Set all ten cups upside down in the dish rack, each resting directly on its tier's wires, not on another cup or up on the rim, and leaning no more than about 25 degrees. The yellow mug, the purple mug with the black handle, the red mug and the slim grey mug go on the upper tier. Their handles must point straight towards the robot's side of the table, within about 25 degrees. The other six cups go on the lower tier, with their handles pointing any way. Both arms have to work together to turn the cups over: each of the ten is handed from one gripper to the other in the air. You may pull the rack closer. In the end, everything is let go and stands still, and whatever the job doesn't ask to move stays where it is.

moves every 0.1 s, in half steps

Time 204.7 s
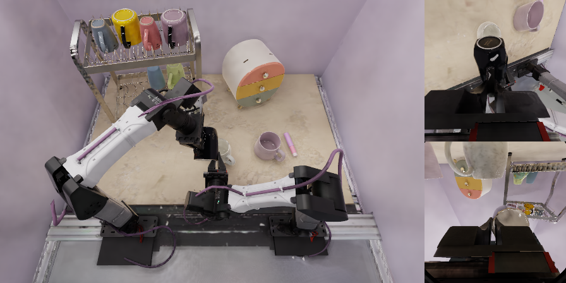C561 R506673333501530595400499502007 L492657334539590521591465479014

L505498497500504496487
L505498497
L505498497
L505496497
L505496497
L505496497
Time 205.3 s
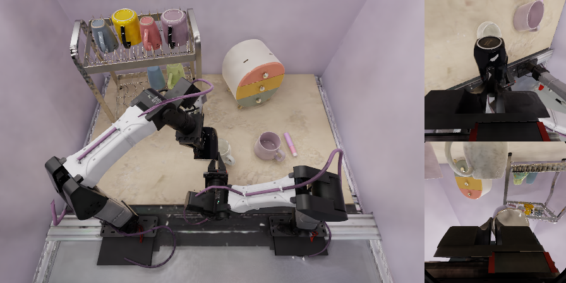C561 R506673333501530596400499502007 L492657334540590520591465479014

L505496497
L505496497
L505496497
L505496497
L505496497
L505496497
L505496497
L505496497
R498498501501500502527 L503496498
R498498501501500502527 L503496498
R500500500500500500524 L503496498
R509516499494500494500 L492496510502492503490
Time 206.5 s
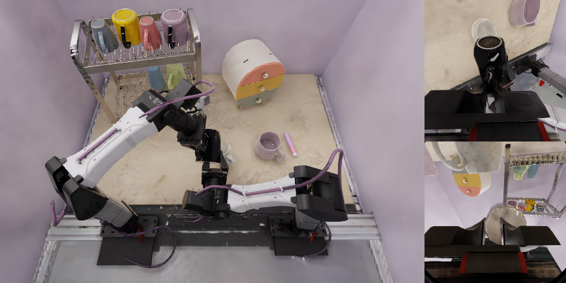C561 R505670333501526597400495502033 L493657332543589517589462474014

R509520499493498493500 L491496512503490505490
R509520499493498493500 L491496512503490505490
R509520499493498493500 L491496512502490503490
R508528483493498493500 L489490516503492505490
R508536467493498493500 L488482519502492503490
R504548441494498494500 L491474531502494503490
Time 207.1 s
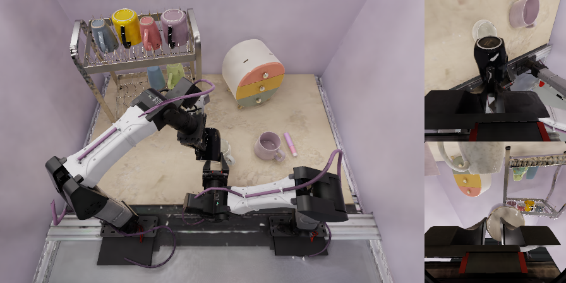C561 R505671330500527596400497501033 L493656333543589518589462475014

R502556426493500497500 L491472543502496503490
R502544445 L490482537500496504490
R511526456493508504500 L481494546511488507490
R517512466489512509500 L471500548523480511490
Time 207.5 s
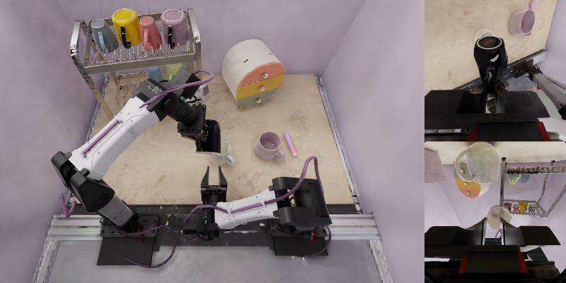C561 R504676321499528596400498499033 L493653339541588522590463478014

R513506468484516512500 L459506563534470514490
R511510468480516513500 L451512577543462516490
R514510477475520513500 L443512579548458513490
R516510488471522513500 L438504582552456513490
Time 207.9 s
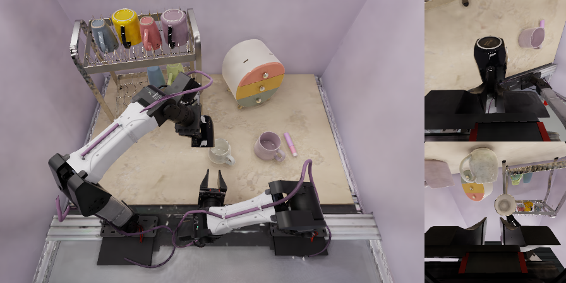C561 R503675317501535594401488506033 L488658346530587538595474485014

R515508498469522514500 L435496586556454511490
R512508504468524517500 L433490590559454508490
R512504512465524519500 L430484592560452510490
R511498522463526525500 L425478595560450510490
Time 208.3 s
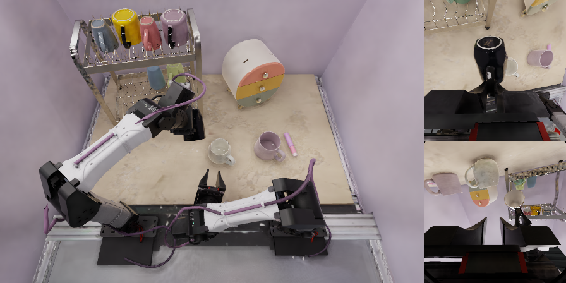C561 R503675317505547588403482516033 L480662354517579558598482496014

R513494529462526526500 L419468598561450512490
R512490530461526528500 L413462600561450512490
R508490533462524530500 L409458600562450514490
R504494533462520530500 L406454599560452515490
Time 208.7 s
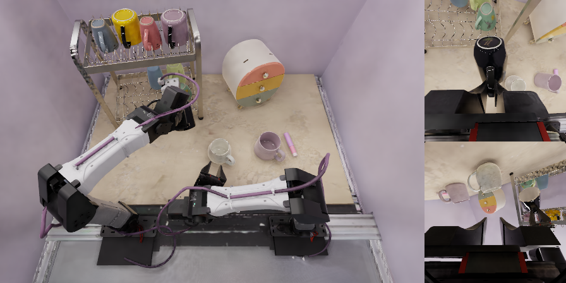C561 R504673323509561579409473531033 L471663365501567575599487511014

R503498524468514524500 L421452581552460513490
R497500523470512523500 L420452579551462514490
R493498523469512526500 L417456579551462514490
R491498524471512525500 L418462576546464514490
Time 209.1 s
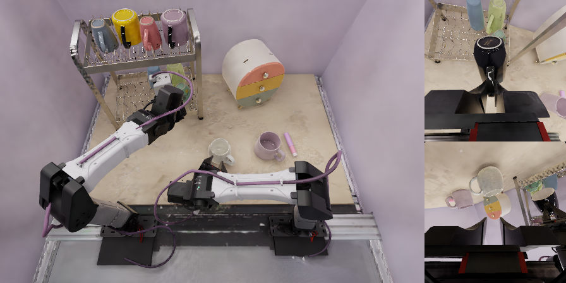C561 R505673327509570570414470541033 L463662374488553584597488521014

R494496529470512528500 L411470577544462515490
R494496529471512529500 L410476579543462513490
R494496529471510529500 L411488580542460514490
R491498531472510531500 L408502575537458515490
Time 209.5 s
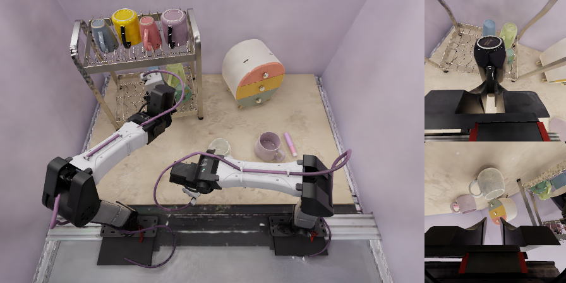C561 R506673333508579561420468551033 L453663384475540588594488532014

R487498529472510531500 L410506571534458514490
R485500530472510531500 L411506569535456511490
R482496520479506527500 L427492549530464510490
R483500522479506527500 L428500544527462509490
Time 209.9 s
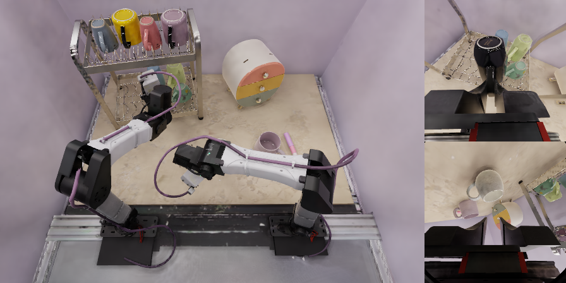C561 R507674338504585553427467559033 L444669394462531587589490543014

R483502522477506528500 L431510540523460507490
R485502530475508532500 L422526545521454508490
R484498528480506529500 L429524534516458507490
R481502526480506529500 L428506544514458508490
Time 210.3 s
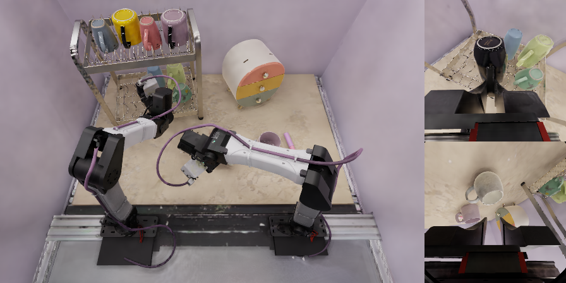C561 R508676342500589545433467566033 L437679399450529581584493554014

R478506525478504530500 L428478558519458507490
R478508532475506532500 L422466576521456508490
R480508529480506529500 L429468557520460509490
R478514530477506528500 L429480553511466510490
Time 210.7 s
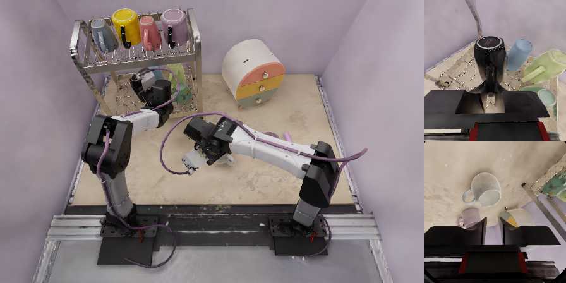C561 R509676347494592538439466572033 L430681409439525575576493564014

R476524529476504529500 L432484553505470511490
R474530534474506530500 L430482566503472512490
R475530532478506525500 L435484551500474512490
R472532527480504524500 L441490538497478514490
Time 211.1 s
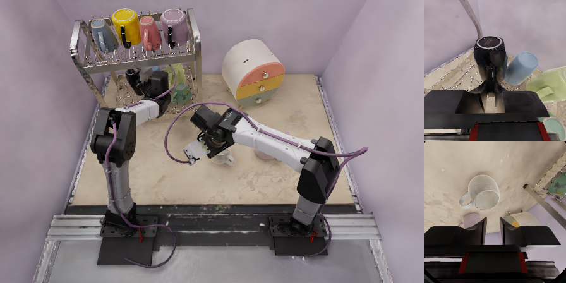C561 R509679351488594531446468578033 L424681420434523571572493569014

R469530522481502523500 L450490530496482512490
R471526522481502523500 L458486531496486512490
R474524523485502521500 L460484527497486511490
R475522520485500518500 L461482521496488509490
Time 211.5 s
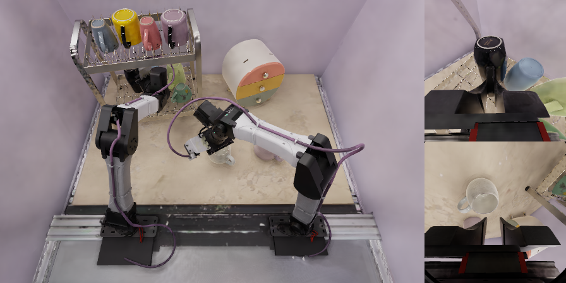C561 R509682354484595525450470581033 L421682426431523569570497571014

R474518516487500517500 L465484516498488508490
R474516516489500516500 L469484514498490508490
R476514515489500516500 L471484513500490507490
R476514515489500516500 L472486515500492507490
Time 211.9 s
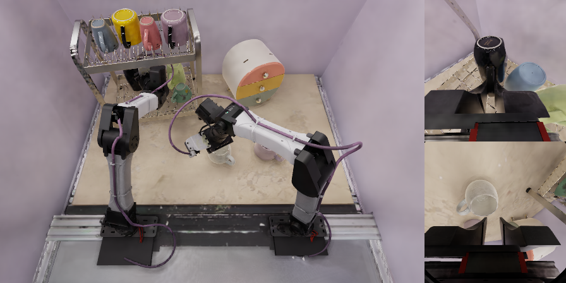C561 R509684355482596522451471583033 L419683429431523568570499572014

R477514516491500515500 L472484515500492507490
R476512515492500514500 L474482511501492506490
R477510512492498514500 L475480506501492506490
R477508509494498513500 L478480502501492506490
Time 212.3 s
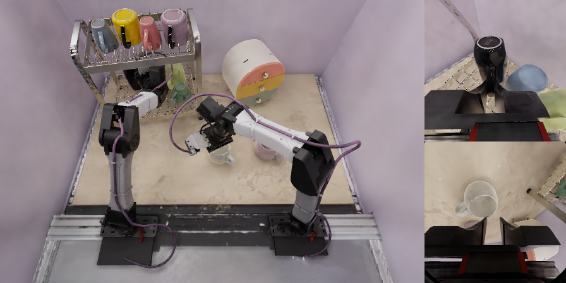C561 R509685356480596520453472584033 L418683431431524568570501571014

R477506509494498513500 L479480501503490505490
R477506509496500512500 L478480499503490505490
R479506508495500510500 L478480499503490505490
R482506509496500509500 L479480496502490503490
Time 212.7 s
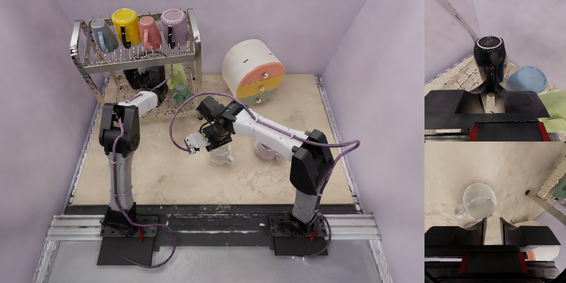C561 R507686357477595519453472584033 L417682431430523568570501572014

R487504506497500507500 L484484496502490503490
R494500501 L488490496502492503490
L494498494
L500504496
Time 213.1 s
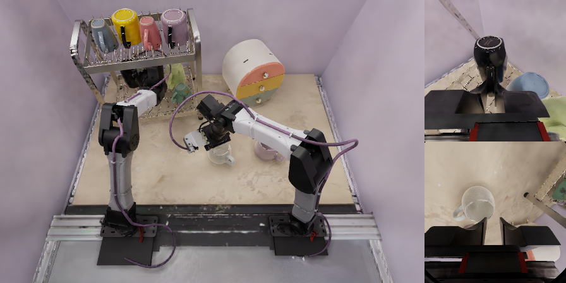C561 R506686357474595518454472584033 L415680431427521565567501574014

L502504499
L503504501
L504504500
L504504500
L503504501
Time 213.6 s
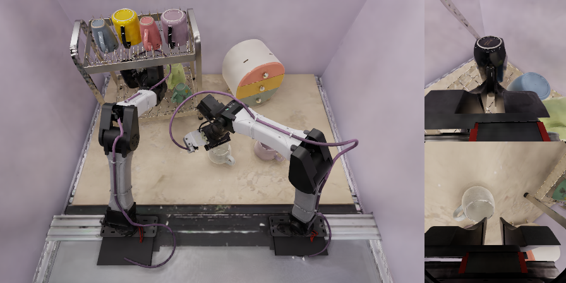C561 R506686357474595518454472584033 L415680431427521565566502575014

L503504501
L504504500
L504506500
L503506498
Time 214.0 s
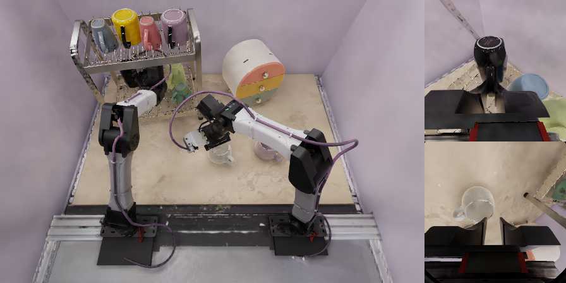C561 R506686357474595518454472584033 L415680431427521565566501575014

L502506499
R501522509 L501520497499502503490
R499546517500502500500 L502530496501502506490
R494564520 L502536496504502510490
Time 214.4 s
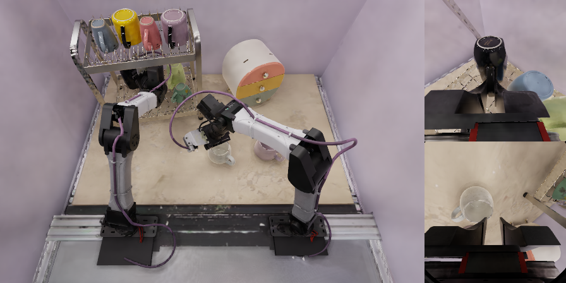C561 R505687359474595519455471584033 L415683430427520565567502574014

R492580517 L503536498506500510490
R494572506 L501524502508498509490
R496554500 L504510502510498508490
R499532498 L505504501509500506490
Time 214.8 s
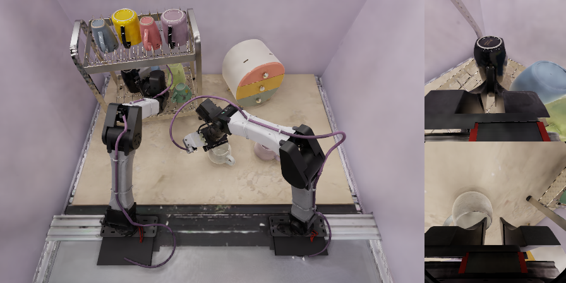C561 R504695361475595518455472585033 L414688430426516565567503575014

R500522496 L504508500507500507490
R505522492 L504504500505500504490
R507524489 L503504501
R509524488
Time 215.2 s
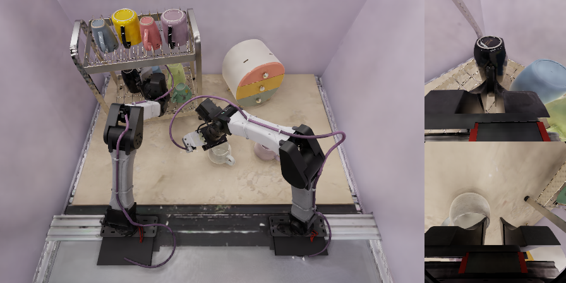C561 R503695362473594520456470584033 L415689430425512566566503575014

R509524488
R507518489497500495466 L504502500498500501529
R501508495499500498466 L504504500498500501529
R499504498500500500479 L504504500498502501526
